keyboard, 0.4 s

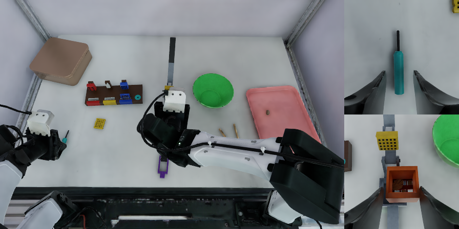R 13 600 315, 10 32 94, 100 -1 -10, 46. L -386 675 220, 12 71 70, 99 0 -17, 38. Camera 715, 1 90 44, 100 -2 0

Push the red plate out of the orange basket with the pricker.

R> d22 r16 k5 e1 j3 x13 L> x1
